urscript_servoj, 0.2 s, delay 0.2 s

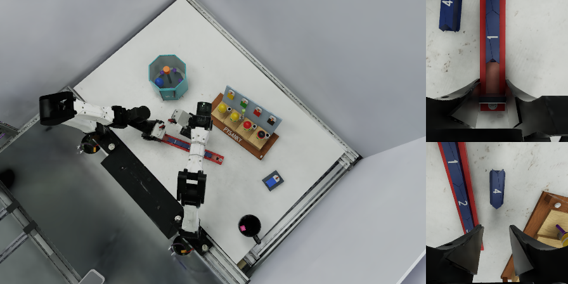R joints 39 120 100 -63 -18 -70, 317 -22 85, -10 33 -94, 93 36 3, 41. L joints -35 74 16 14 23 20, 194 100 19, 31 -70 -64, -91 -41 0, 40. Camera 116 -321 1487, 15 16 -98, 72 -70 0
servoj([0.6741, 2.0908, 1.7402, -1.0922, -0.3191, -1.2303]) # right
rq_move(137) # right
servoj([-0.6185, 1.2940, 0.2843, 0.2457, 0.4015, 0.3436]) # left
rq_move(141) # left

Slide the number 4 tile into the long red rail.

servoj([0.6958, 2.1495, 1.7732, -1.0696, -0.3524, -1.1837]) # right
rq_move(255) # left
